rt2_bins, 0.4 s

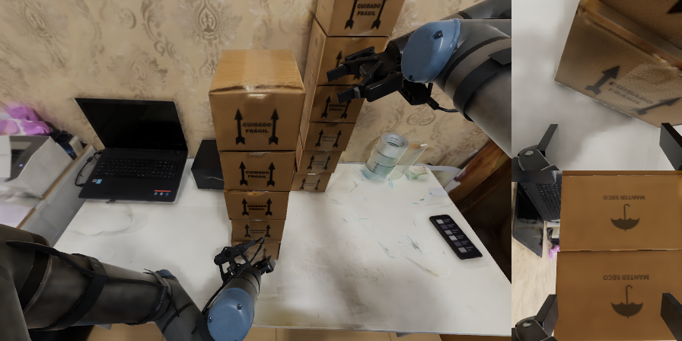R 461 -159 535, -2 90 -44, -100 -3 0, 88. L 277 -1 51, 59 -8 -80, 35 -87 34, 87. Camera 22 -21 745, 69 2 -72, 4 -100 0

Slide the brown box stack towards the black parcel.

0 128 128 128 128 128 128 0 139 123 125 166 95 102 1
